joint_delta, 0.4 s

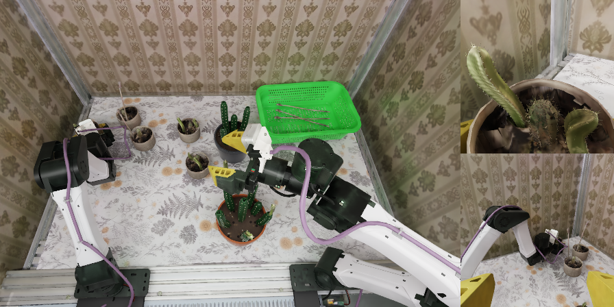R joints 49 55 55 -2 -18 -1, 188 -9 394, 40 92 -4, 92 -40 0, 69. L joints 14 135 58 68 -21 -1, 516 494 48, 81 56 -16, 57 -82 -3, 82. Camera -91 -12 840, 54 -3 -84, -3 -100 2

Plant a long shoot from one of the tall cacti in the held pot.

R500500500500500500501 L495539521556478494489
